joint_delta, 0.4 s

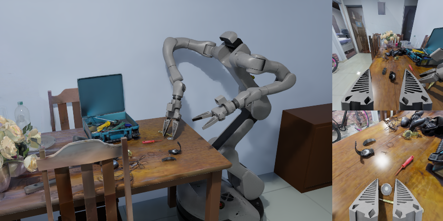R joints 57 -25 -142 -122 120 -1 -33, 445 37 36, 36 35 -86, 70 -72 0, 57. L joints 127 -4 -8 -162 -5 16 -5, 343 260 190, 93 1 -36, 1 -100 0, 119. Camera 1073 1679 850, -33 -88 -34, -94 35 0

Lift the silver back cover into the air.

R486506497511491507502499
